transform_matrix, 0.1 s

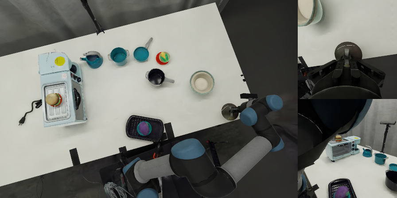R 265 -673 104, 0 20 -98, -35 -92 -19, 13. Camera 368 -140 1138, 15 -5 -99, -34 -94 0
matrix: 0.938 -0.348 0.002 0.265 -0.341 -0.919 0.197 -0.673 -0.067 -0.185 -0.980 0.104; gripper: 0.013

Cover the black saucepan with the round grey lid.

matrix: 0.975 -0.219 -0.028 0.314 -0.210 -0.960 0.187 -0.612 -0.067 -0.176 -0.982 0.162; gripper: 0.000
